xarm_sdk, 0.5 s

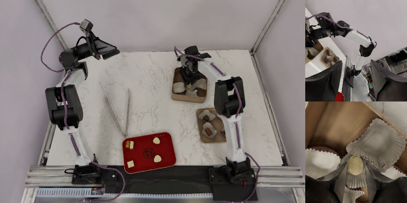R 491 -152 27, 31 16 -94, 46 -89 0, 33. L 443 194 353, 26 -95 18, -50 3 87, 51. Camera -160 11 969, 49 3 -87, 1 -100 -3
right.set_servo_cartesian([491.2, -152.4, 27.3, 180.0, -20.3, 27.2])
right.set_gripper_position(320)
left.set_servo_cartesian([443.0, 193.6, 352.7, 78.3, -27.5, 20.7])
left.set_gripper_position(501)

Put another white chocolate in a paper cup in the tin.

right.set_servo_cartesian([466.5, -134.9, 117.1, 177.9, -29.5, 30.4])
right.set_gripper_position(322)
left.set_servo_cartesian([443.1, 193.5, 352.5, 78.3, -27.6, 20.7])
left.set_gripper_position(511)
